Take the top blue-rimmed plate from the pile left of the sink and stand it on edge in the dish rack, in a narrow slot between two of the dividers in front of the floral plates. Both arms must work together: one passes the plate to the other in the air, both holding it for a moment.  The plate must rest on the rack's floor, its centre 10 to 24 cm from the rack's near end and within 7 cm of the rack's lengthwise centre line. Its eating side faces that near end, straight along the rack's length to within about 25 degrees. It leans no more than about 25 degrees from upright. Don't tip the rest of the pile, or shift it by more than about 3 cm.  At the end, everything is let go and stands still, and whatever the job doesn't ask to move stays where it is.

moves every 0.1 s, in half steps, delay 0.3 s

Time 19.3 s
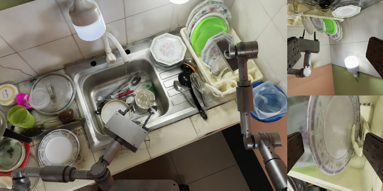C569 R606774408525588541550524417071e609746298 L501747332548532582416490553078e383762266

R477436476
R481436473
R485454480
R490472489
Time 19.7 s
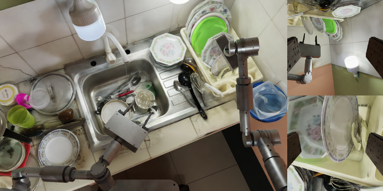C569 R602764405525588541549524417077e607744300 L501747332548532582416490553078e383762266

R496488495
hold
hold
hold
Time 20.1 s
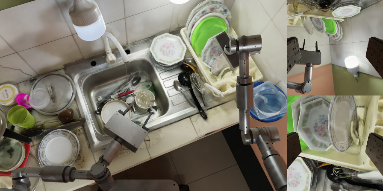C569 R599754402525587542549525417077e606742302 L501747332548532582416490553078e383762266

hold
hold
hold
hold
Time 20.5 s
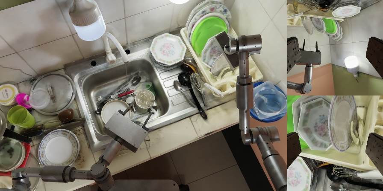C569 R599754402525587542549525417077e606742302 L501747332548532582416490553078e383762266

hold
hold
hold
hold
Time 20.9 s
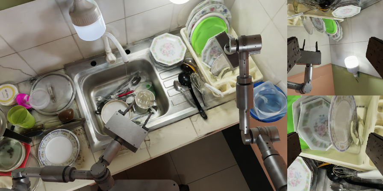C569 R599754402525587542550525417077e606742302 L501747332548532582416490553078e383762266

hold
hold
hold
hold
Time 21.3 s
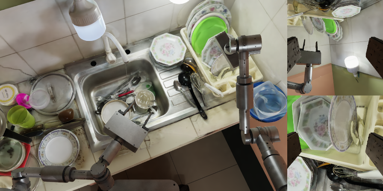C569 R599754402525587542550525417077e606742302 L501747332548532582416490553078e383762266

done
